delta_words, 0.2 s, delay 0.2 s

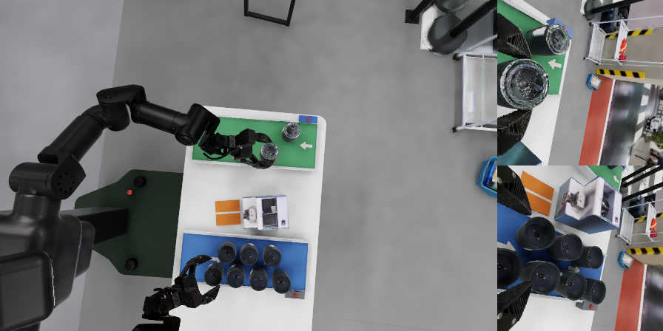R -114 1101 -292, 67 70 22, 27 4 -96, 94. L 86 1119 133, 82 57 -5, 4 -16 -99, 69. Camera 1283, -1 100 8, 100 1 0

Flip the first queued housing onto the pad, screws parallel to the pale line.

R right 15 up 24 away 32 tipaway 11 tipleft 2 L left 12 up 19 near 4 tipnear 11 ccw 2 close 41
